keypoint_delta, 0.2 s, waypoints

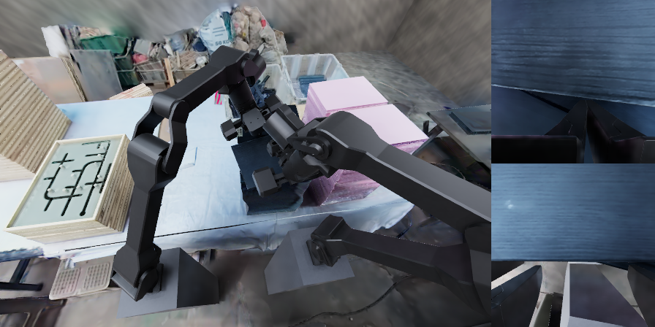R 106 438 264, -7 95 29, 94 -3 35, 60. L 43 430 429, 37 93 0, -88 35 -33, 0. Camera 766, 0 81 59, 100 0 0

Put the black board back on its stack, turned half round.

R501497498498501495506500498 L500496500499500507499500507
